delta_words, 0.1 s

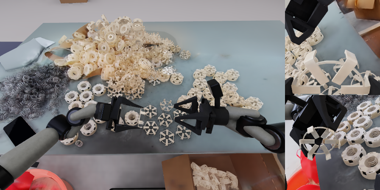R 111 368 186, -98 11 15, 18 49 85, 74. L -16 388 179, 99 12 -12, -16 42 -89, 62. Camera 538, 0 82 57, 100 0 0

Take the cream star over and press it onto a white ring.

R right 10 down 6 away 17 tipaway 4 ccw 7 tipright 14 open 1 L left 32 down 5 away 10 tipaway 6 cw 4 tipleft 15 close 6
